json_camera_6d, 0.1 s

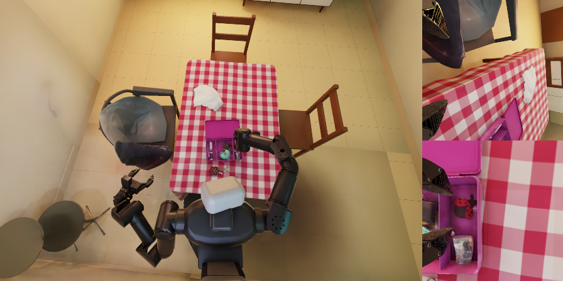R 196 33 1373, 0 33 94, 3 94 -33, 52. L -412 197 1159, 30 -52 80, 93 35 -12, 92. Camera 1368, 1 -33 -94
{"right": {"position": [0.196, 0.033, 1.373], "rotation": [1.000, -0.026, 0.008, 0.027, 0.944, -0.330], "gripper": 0.052}, "left": {"position": [-0.412, 0.197, 1.159], "rotation": [0.216, -0.775, -0.594, 0.928, 0.352, -0.123], "gripper": 0.092}}

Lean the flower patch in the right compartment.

{"right": {"position": [0.159, 0.051, 1.334], "rotation": [0.998, 0.064, -0.004, -0.062, 0.944, -0.325], "gripper": 0.051}, "left": {"position": [-0.412, 0.197, 1.159], "rotation": [0.216, -0.775, -0.594, 0.928, 0.352, -0.123], "gripper": 0.092}}
